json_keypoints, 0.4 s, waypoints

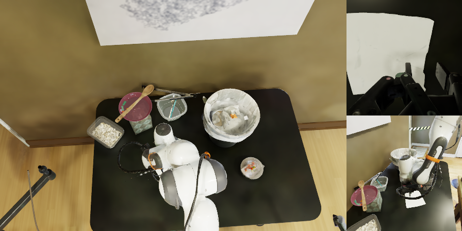R 518 150 69, -2 2 -100, 80 60 -1, 40. Camera -23 97 1602, 46 0 -89, 0 -100 0
{"arm": {"points": [520.8, 147.7, 189.4, 494.0, 131.5, 69.7, 542.3, 167.8, 69.3]}}

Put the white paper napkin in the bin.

{"arm": {"points": [530.2, 152.9, 122.0, 505.3, 135.1, 2.2, 553.3, 170.9, 1.9]}}
